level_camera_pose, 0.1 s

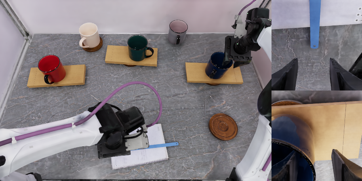R 392 628 485, 4 92 38, 99 0 -10, 40. L -108 658 142, -1 100 0, 12 0 -99, 37. Camera 718, 0 87 49, 100 1 0
R598657371504592538599500490040 L473665285499600500512500401037

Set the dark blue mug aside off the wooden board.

R598657371504592538599500490035 L473665285499600500512500401036
